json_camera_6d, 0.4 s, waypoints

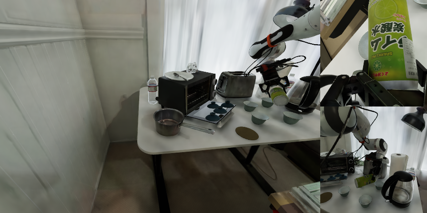R 705 -70 785, 3 94 -35, -73 26 63, 65. Camera 433, 1 -88 -48
{"arm": {"position": [0.705, -0.070, 0.785], "rotation": [-0.678, -0.236, -0.696, -0.734, 0.257, 0.628], "gripper": 0.065}}

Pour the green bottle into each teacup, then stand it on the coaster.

{"arm": {"position": [0.691, -0.078, 0.781], "rotation": [-0.641, -0.299, -0.707, -0.768, 0.232, 0.597], "gripper": 0.025}}
